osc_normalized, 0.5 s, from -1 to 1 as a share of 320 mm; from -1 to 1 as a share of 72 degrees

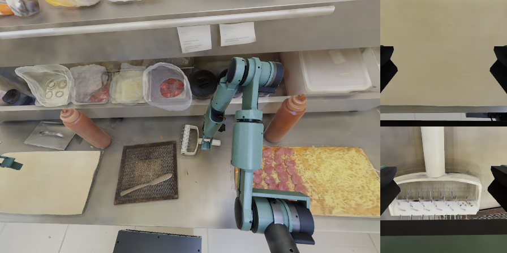R 572 -267 73, 0 21 -98, -100 5 1, 74. L 407 457 107, 0 1 -100, 2 -100 -1, 75. Camera 290 -275 624, 52 10 -85, 7 -99 -8

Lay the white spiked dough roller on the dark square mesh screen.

[0.018, -0.004, -0.042, 0.001, 0.001, 0.020, -0.60, 0.000, 0.000, 0.000, 0.000, 0.000, 0.000, -1.00]
